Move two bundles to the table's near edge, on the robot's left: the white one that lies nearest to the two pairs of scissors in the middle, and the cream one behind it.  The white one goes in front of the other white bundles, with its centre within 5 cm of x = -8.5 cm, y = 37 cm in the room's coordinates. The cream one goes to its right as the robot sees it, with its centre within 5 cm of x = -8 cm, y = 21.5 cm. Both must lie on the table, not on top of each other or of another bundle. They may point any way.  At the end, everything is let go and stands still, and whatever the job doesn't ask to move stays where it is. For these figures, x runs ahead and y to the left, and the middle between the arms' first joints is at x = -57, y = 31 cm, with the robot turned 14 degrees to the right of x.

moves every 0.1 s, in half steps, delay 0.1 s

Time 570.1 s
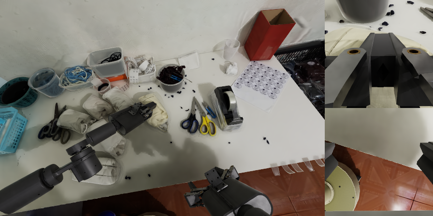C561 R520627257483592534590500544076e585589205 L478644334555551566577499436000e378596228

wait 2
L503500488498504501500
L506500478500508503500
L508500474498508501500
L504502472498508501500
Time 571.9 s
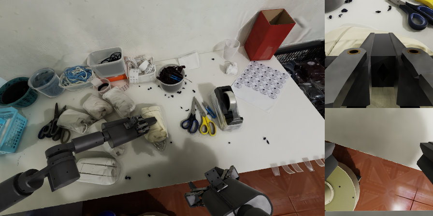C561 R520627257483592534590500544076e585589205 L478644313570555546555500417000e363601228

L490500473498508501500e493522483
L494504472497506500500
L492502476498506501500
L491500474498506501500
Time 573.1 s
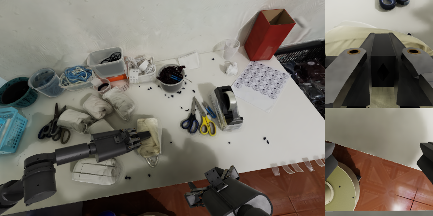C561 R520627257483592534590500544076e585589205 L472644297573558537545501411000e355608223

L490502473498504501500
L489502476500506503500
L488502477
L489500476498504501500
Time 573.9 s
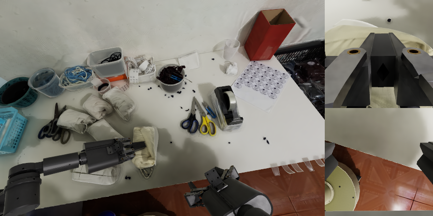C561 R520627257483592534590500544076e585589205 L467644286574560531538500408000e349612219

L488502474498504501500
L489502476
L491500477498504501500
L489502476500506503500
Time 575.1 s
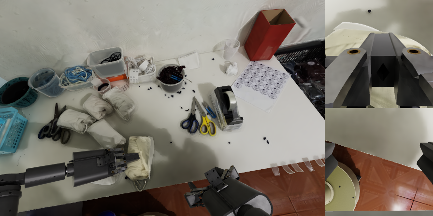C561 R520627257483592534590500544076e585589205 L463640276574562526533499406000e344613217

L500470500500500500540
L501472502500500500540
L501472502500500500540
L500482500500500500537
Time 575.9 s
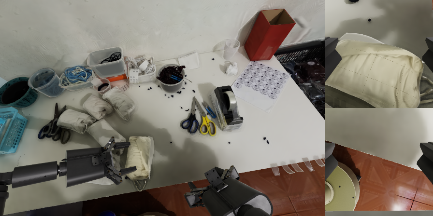C561 R520627257483592534590500544076e585589205 L463634275574562525533500405077e345610220

hold
L496502501498498501500e500498503
L483502497492494506500e499490508
L465502496486490511500e495480516
L448502496479486515500e492472523
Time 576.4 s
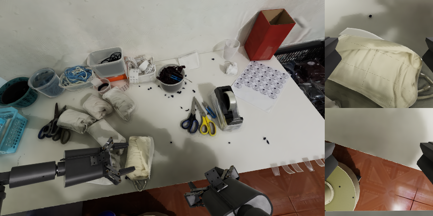C561 R520627257483592534590500544076e585589205 L459634275571567524537495407077e344608222

L426500495475480521500e490464527
L412496493475474523500e487458530
L401492494476470528500e485454531
L388484493477466529500e487448532
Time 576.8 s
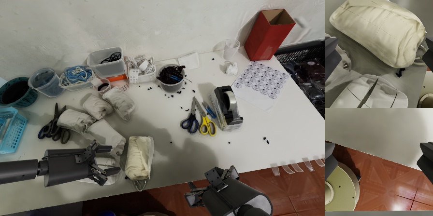C561 R520627257483592534590500544076e585589205 L444634273555580522553486417077e342601227

L381476493481462529500e483448527
L379472495486462528500e483450525
L382468495490464527500e485452521
L392466495493466525500e489458518
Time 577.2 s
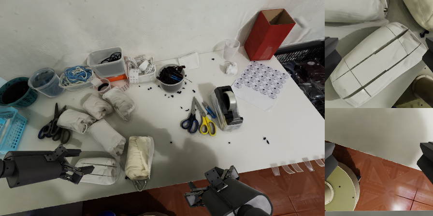C561 R520627257483592534590500544076e585589205 L415628271527594522580491441077e339590233

L408468496495470521500e491464514
L433474497498478514500e492474509
L459484498502488509500e494484505
L484494499e497494502
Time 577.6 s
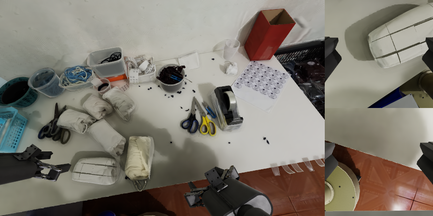C561 R520627257483592534590500544076e585589205 L401623271513596524589499455077e338584235

hold
hold
hold
hold
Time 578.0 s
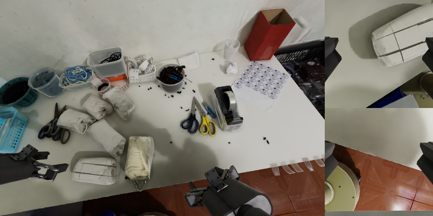C561 R520627257483592534590500544076e585589205 L400623271512596524590500456077e337583235

hold
hold
hold
hold
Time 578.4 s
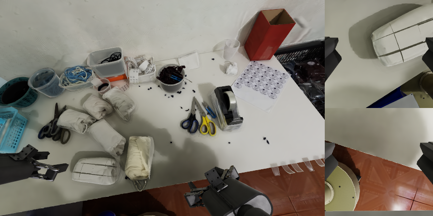C561 R520627257483592534590500544076e585589205 L400623271512596524590500456077e337583235

hold
hold
hold
hold
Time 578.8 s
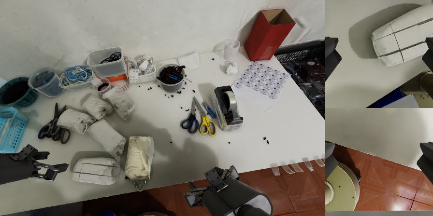C561 R520627257483592534590500544076e585589205 L400623271512596524590500456077e337583235

hold
hold
hold
hold
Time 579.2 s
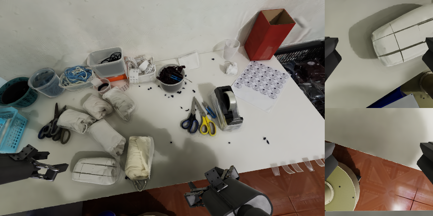C561 R520627257483592534590500544076e585589205 L400623271512596524590500456077e337583235

done
